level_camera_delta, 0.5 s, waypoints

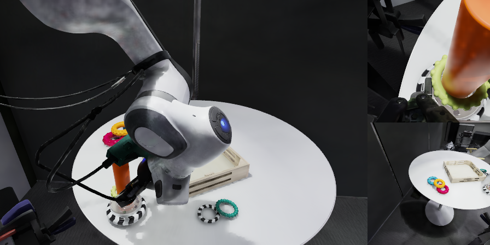R -141 455 461, -61 74 30, 45 1 89, 64. Camera 533, 0 48 88, 100 -1 0

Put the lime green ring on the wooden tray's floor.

R497386495500499499459
